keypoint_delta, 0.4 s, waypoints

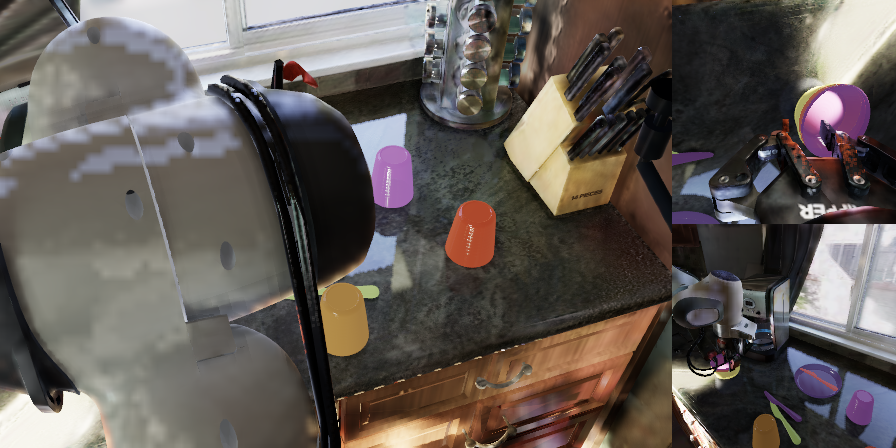R -278 774 606, -25 97 -5, -96 -26 -11, 44. Camera 860, 0 72 69, 100 0 0

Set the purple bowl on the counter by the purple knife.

R496512503500500504500500503
